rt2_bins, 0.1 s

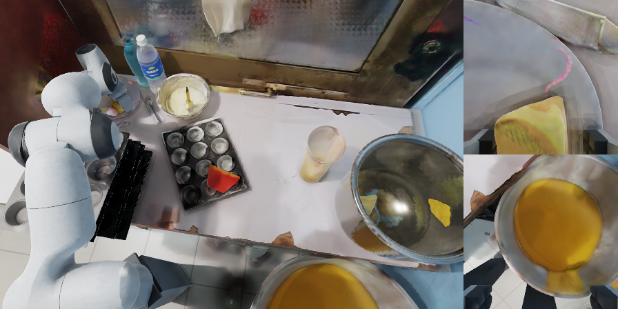R 330 -216 316, 0 -2 -100, 1 -100 2, 78. L 317 869 24, 1 -12 -99, 11 -99 12, 66. Camera 274 45 966, 26 33 -91, 79 -62 0

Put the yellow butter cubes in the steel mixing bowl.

0 128 128 128 128 128 128 0 128 128 128 128 128 127 54
